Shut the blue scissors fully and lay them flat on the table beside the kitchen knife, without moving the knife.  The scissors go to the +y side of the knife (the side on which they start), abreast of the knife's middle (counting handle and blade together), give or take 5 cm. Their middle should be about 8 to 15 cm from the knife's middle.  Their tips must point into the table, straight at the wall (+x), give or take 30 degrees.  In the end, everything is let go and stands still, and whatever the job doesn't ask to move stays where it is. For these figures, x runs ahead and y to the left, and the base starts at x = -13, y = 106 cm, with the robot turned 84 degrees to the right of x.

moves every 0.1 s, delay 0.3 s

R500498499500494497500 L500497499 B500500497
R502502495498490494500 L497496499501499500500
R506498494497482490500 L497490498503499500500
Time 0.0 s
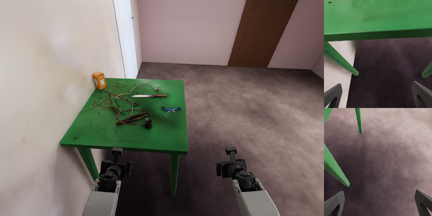C540 R582686364503563578599489505090e582655213 L444688362491562578599515499089e452655211 E500540

R510495494497476486500 L498487497503500500500
R510491492497465481500e596471509 L498482495504500500500
R509488492496456477500e612456519 L497479495505499500500
R508485490496447473500e621442530 L497478494506499500500
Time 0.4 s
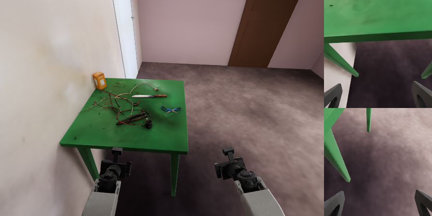C540 R580686363494564576596483522090e591653213 L445685362492561579599515499089e452655210 E500540

R509485490495445471500e618435536 L496479494505499500500
R513487488495448472500e607435536 L496489496
R515487486494444469500e603429542 L497488497503499501500
R518490485494450472500e588435537 L496492499
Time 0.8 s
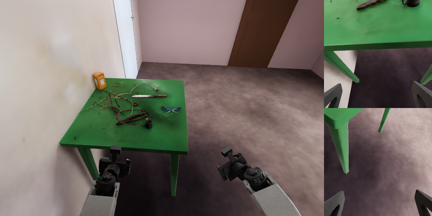C540 R579683362481566572583471548090e611647217 L446676360492555583599515499089e452655206 E500540

R520489484494446469500e582431542 L496488497503499500500
R523491486495455473500e566440536 L496492498
R524489487495453472500e556442538 L496486497503500500500
R524490491496463477500e541454531 L497492498
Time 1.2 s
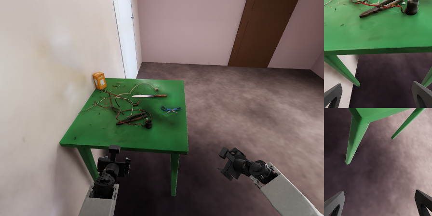C540 R576679361467571562554460574090e629636225 L446671359492552585599515500089e452655204 E500540

R523487496498464478500e531460532 L496487497503499500500
R518487503500476485500e517474522 L496492498
R510486504500476487500 L496487497504499500500
R502492501500482491500 L497492498
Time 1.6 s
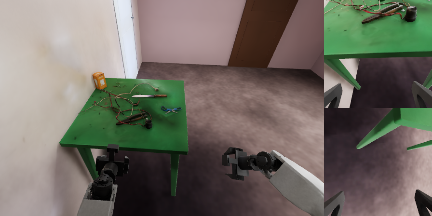C540 R578677356461583540502457590090e644622235 L446666357492548587599515501089e452655202 E500540

R502492499498476488500 L496488497503499500500
R503489500499469485500 L496482496504499501500
R502492500499476488500 L496486497503499501500
R502484506500475488500 L497486497503500500500
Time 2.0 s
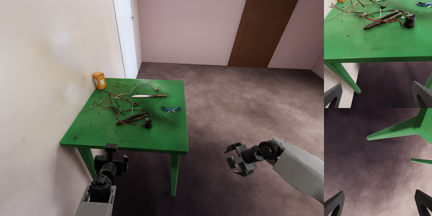C540 R582672355465590526465461585090e648613244 L446661356492545589599515501089e452655201 E500540

R503485501498466484500 L496483497504499500500
R501485499498460481500 L495479495505499500500
R498484503499466485500 L497480495505499500500
R496486503499471488500 L497483496504499500500
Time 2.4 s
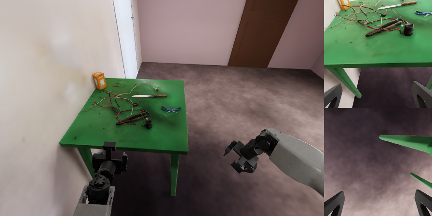C540 R583669353476596510427475563090e648610252 L446654355492540591599515502089e452654199 E500540

R496490502500479491500 L497490497503499500500
R497494501500485494500e502485514 L496492498
R497497501500492497500e503487510 L496497499
R499497503 L496500501
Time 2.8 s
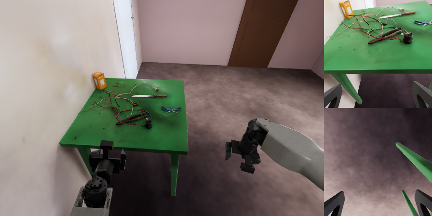C540 R585665352496600500403496523090e646606260 L446646353492534594599515503089e452654197 E500540

R502495506 L496502501
L496503501
R499502500 L496502501
R499502500 L496502501
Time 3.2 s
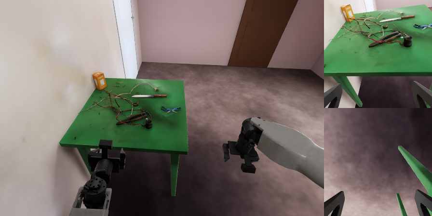C540 R584664352500600500401500512090e647602264 L446644353492532594599515503089e452654196 E500540

L497501501
hold
hold
hold
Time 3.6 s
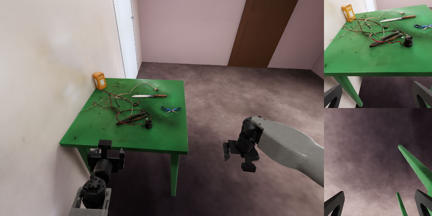C540 R584663352500600500401500512090e647602264 L445644353492532594599515503089e452654196 E500540

B505500501
B510501502
B515501503
B518501503
B519502503
B519502504
B519502504
